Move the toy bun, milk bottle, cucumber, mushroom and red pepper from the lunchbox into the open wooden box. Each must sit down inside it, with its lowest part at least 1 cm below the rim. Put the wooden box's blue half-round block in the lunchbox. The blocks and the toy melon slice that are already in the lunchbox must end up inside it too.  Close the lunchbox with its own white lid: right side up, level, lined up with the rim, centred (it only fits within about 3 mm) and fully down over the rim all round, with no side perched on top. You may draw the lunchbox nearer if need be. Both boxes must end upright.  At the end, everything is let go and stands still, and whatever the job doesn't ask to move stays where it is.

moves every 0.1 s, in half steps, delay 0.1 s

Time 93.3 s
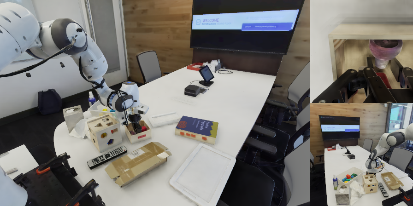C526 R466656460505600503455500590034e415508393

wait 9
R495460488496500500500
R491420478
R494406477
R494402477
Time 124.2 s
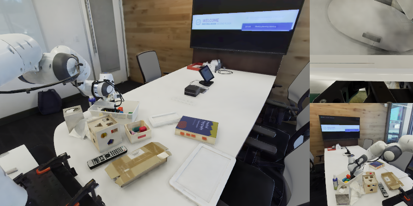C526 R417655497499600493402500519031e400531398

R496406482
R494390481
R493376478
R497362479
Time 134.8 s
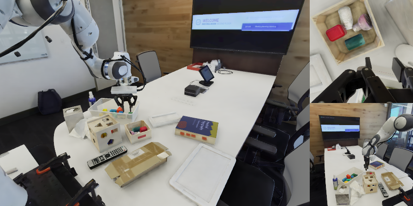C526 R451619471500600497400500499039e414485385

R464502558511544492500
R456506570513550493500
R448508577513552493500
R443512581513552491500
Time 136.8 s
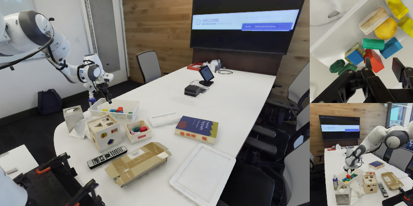C526 R412623513513597520440492580039e385505397

R475512541504526496500
R482510531504520496500
R483508525502518496508
R486506520502516496508
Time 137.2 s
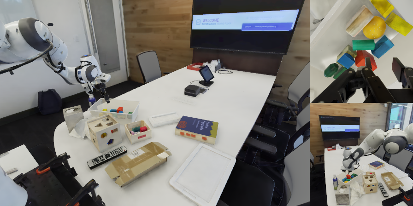C526 R409624517515596522447489584040e382510398

R485504517502514496505
R484504514502514496500
R484504514501514498500
R482504513501514498500
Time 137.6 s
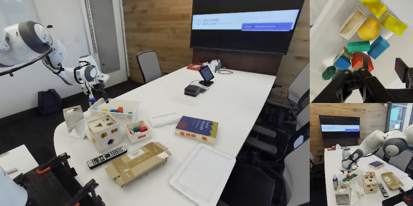C526 R406625519516596522451488587047e381512398

R488504510501512498500
R494504508499510497500
R498504504500508496500
R500504504498506495500
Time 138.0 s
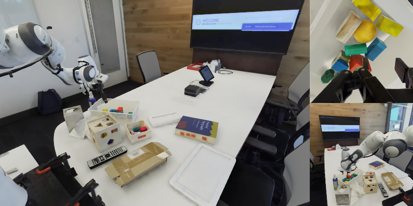C526 R404625520516596523454487588047e380513398

R501502503498506495500
R500502504497504496500
R498502504
hold
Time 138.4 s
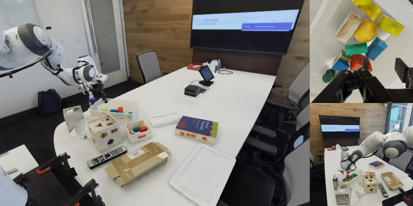C526 R404625520517596522455488589047e379514399

hold
hold
hold
hold
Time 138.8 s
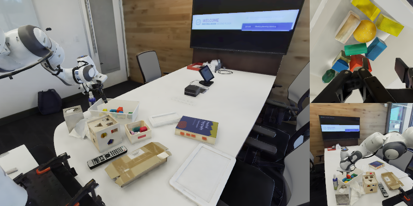C526 R404626521518596521456488589047e379516399

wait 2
R503526508502496501500
R503556520504494500500
R504560522506492501500
R506580519506494501500
R504588518505496503500
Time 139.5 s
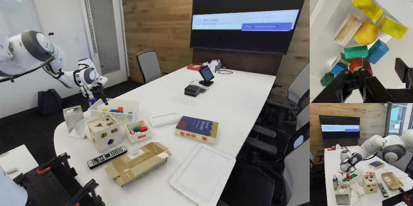C526 R405631521519596521455489589047e380521399

R503584517505498503500
R499578515505498503500
R500570513505500503500
R498554513
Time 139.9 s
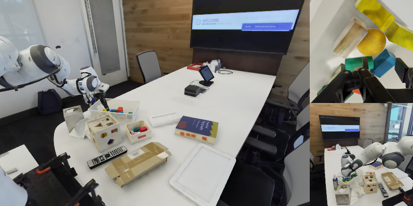C526 R405643520519596521454490588047e382532399

R499540511
R502526510
R503518508
R503510504501500503500
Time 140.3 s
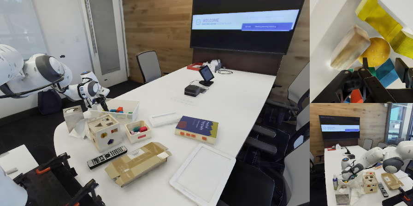C526 R405650521519596522454489588047e384540398

R501506498
R501502494498500504507
R502500487498498504507
R505502487498498504514
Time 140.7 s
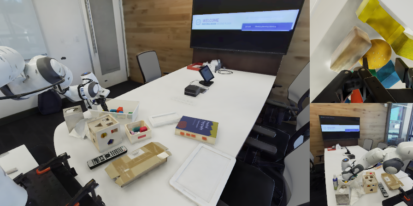C526 R405651520519596522454489588052e384541398

R506504483500498504508
R508504488501498503514
R509504491503498504507
R507508499503498504506e517494502
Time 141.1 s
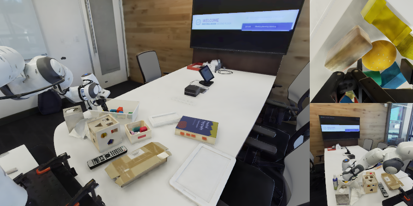C526 R406653519519596522454489588065e385541398

R505510503e521506499
R505510507
R506508510
R504512511
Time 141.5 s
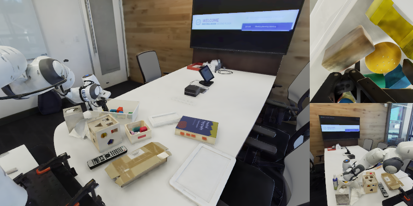C526 R406655518518596521454489588068e386542397

R500516504
R499518497
R499512497
R501506503
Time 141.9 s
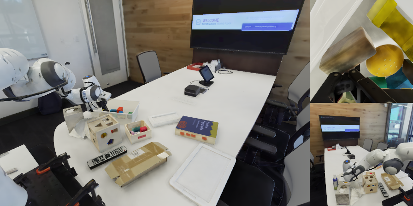C526 R406657518518596521454489588068e387544397

R500502504
R500502504
R500502504
R500502504
R503502504
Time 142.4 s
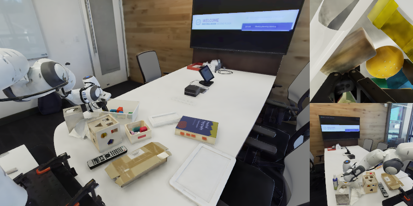C526 R406657518518596521454489588068e387544397

R504500502
hold
hold
hold
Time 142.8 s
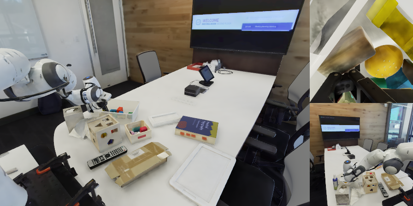C526 R407657519517596523454487588068e387544397

hold
hold
hold
R499498497498500499460
R499498497498500499460
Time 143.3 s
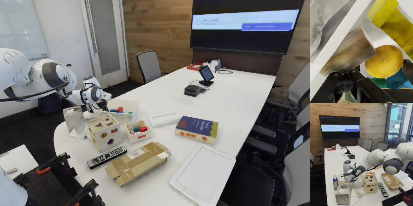C526 R407657519517596523454487588066e387544397

R499500497498500499460
R499502497498500499460
R499502497498500499460
R499502497498500499460
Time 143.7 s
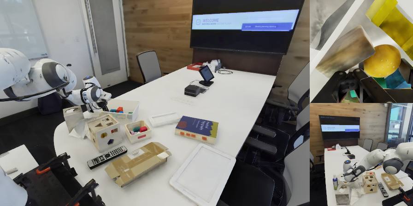C526 R407657519517596523454487588058e387544397

R499500497
R499500497
R499500497
R499500497
R499500497
R499500497
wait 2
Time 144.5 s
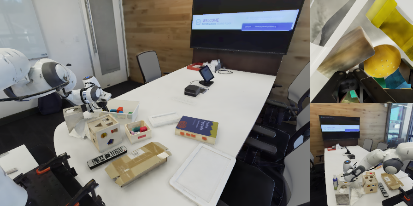C526 R406657519517596523453487588058e387543397

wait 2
R502466487496502500490
R501430476
R500414478
R497404485
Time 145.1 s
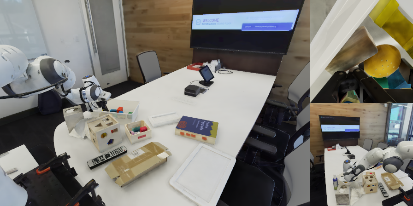C526 R407654517518596521454490588058e386539398

R497384485
R499370484499496502490
R505356482
R508346479503494504490
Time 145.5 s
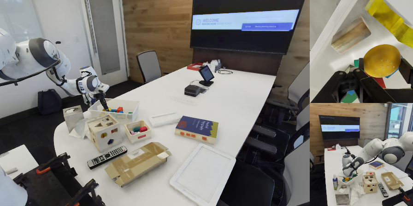C526 R406637516519596519456491589058e382519399

R523352464501494503490
R537360449499492502490
R552390437496492503490
R560416430495494502490
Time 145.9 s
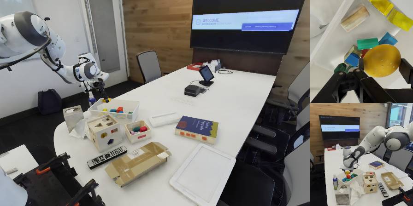C526 R410619513518596519456491589058e382503397

R562438431495494502490
R566460432495494502490
R567472433495492502490
R569478439496492503490
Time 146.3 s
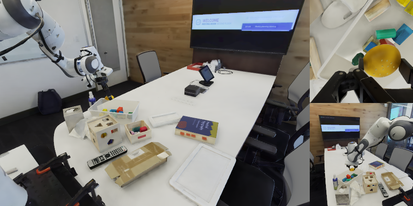C526 R421611501518597513457496590058e384490392

R570484441497492501490
R570488446499492502490
R570492450500492500490
R571502453502492501490
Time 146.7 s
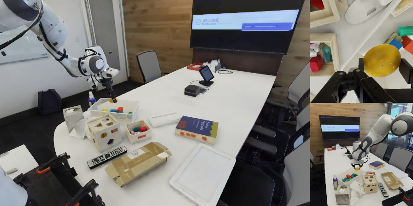C526 R430612491517598508457500590058e388485390

R572510456502492501490
R570514459502492501490
R568522463502494501490
R565528468503494499490
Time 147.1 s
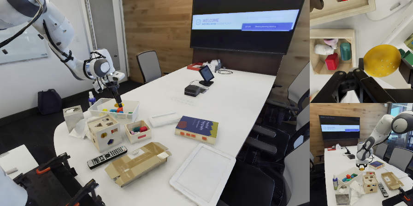C526 R440616480517598504457504590058e392484389

R564532472504492500490
R565540474504492500490
R565548477504492500490
R565554482504492500490
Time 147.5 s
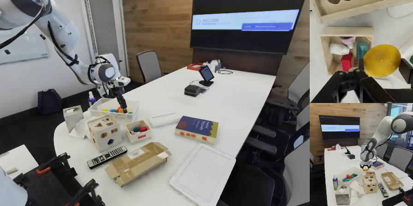C526 R449621471517598501457507590058e396484389

R549540500506492501490
R544538506506494501490
R539532511507494499490
R541530512507492499490
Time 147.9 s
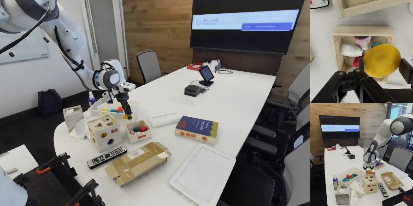C526 R455627464517599498458509590058e400486390

R540530514507492499490
R538528517507492499490
R535522520509494500490
R530518524509494500490
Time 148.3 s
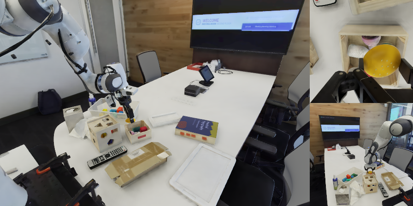C526 R458631461517598496458511590058e402488390

R525512531509494500490
R523510530509494500490
R524508528507494499490
R526508524507494499490
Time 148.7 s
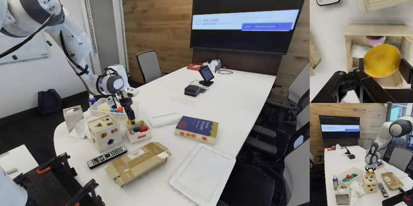C526 R460633459517598496458511590058e403489391

R527508523507494499490
R524506523508494497490
R522504527508494497490
R521504529508492497490
